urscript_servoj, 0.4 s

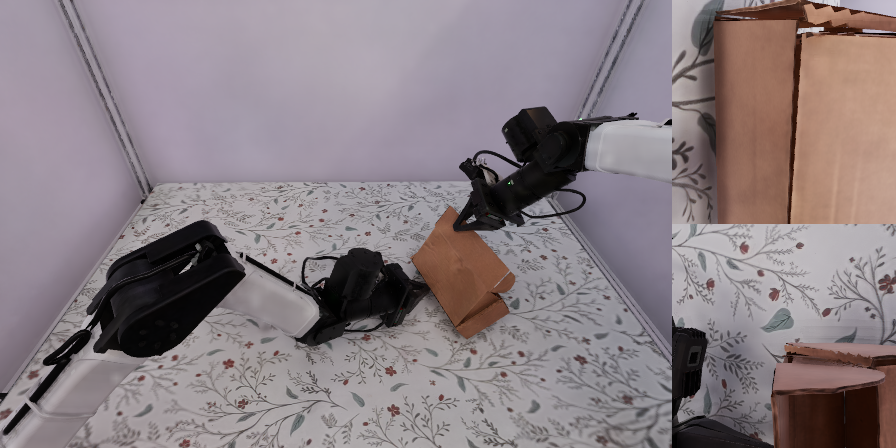R joints 15 109 89 -46 -29 10, 408 -202 155, 23 56 -80, 25 -83 -50, 1. L joints -55 144 86 41 7 -89, 352 -143 46, 45 -85 -28, 14 -25 96, 0. Camera -91 8 578, 77 2 -64, 2 -100 -2
servoj([0.2629, 1.9033, 1.5576, -0.8084, -0.5049, 0.1828]) # right
rq_move(253) # right
servoj([-0.9611, 2.5076, 1.4996, 0.7144, 0.1137, -1.5534]) # left
rq_move(255) # left

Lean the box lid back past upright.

servoj([0.1663, 1.9283, 1.5501, -0.8146, -0.7112, 0.1224]) # right
rq_move(255) # right
servoj([-0.9617, 2.5099, 1.4996, 0.7096, 0.1087, -1.5536]) # left
